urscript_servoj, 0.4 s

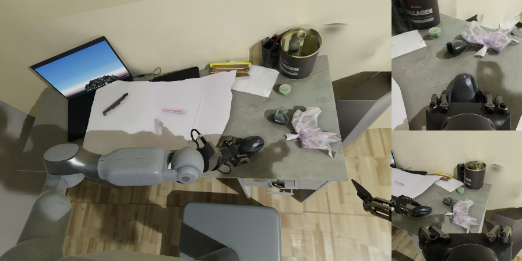R joints 43 -54 -66 125 55 -33 -51, 300 -436 235, 74 33 -58, 41 -91 -1, 89. L joints -1 -64 68 -104 -81 26 -35, 435 -155 17, 46 -59 -67, -79 -61 0, 58. Camera 157 -201 850, 37 27 -89, 9 -96 -26
servoj([0.7431, -0.9362, -1.1576, 2.1759, 0.9618, -0.5790, -0.8945]) # right
rq_move(0) # right
servoj([-0.0241, -1.1184, 1.1923, -1.8208, -1.4200, 0.4620, -0.6107]) # left
rq_move(90) # left

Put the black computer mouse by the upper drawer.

servoj([-0.0571, -1.1276, 1.2296, -1.8149, -1.4416, 0.4312, -0.6066]) # left
rq_move(22) # left
